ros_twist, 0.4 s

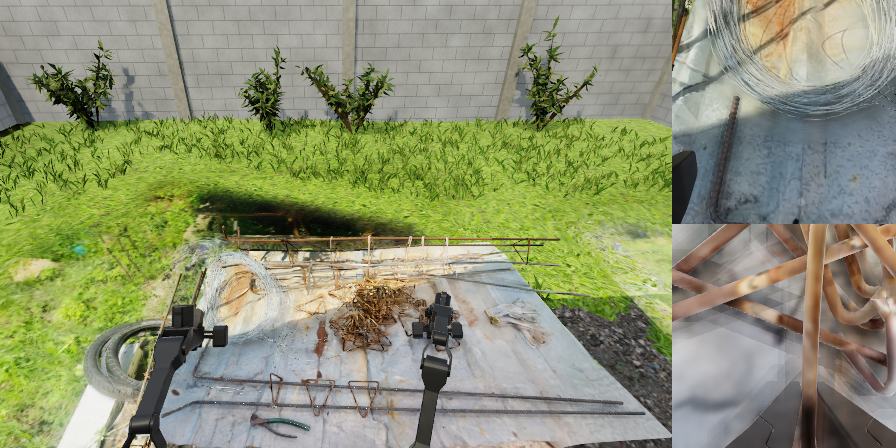R 523 -514 27, 36 -14 -92, -15 -98 10, 3. L 361 311 276, 77 -1 -64, -1 -100 0, 86. Camera -446 -78 1193, 84 -3 -54, -4 -100 0

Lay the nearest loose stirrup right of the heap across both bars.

right_twist: {linear: {x: -0.049, y: 0.017, z: 0.067}, angular: {x: 0.00, y: 0.02, z: -0.04}}
right_gripper: {position: 0.000}
left_twist: {linear: {x: 0.000, y: 0.000, z: 0.000}, angular: {x: 0.00, y: 0.00, z: 0.00}}
left_gripper: {position: 0.086}
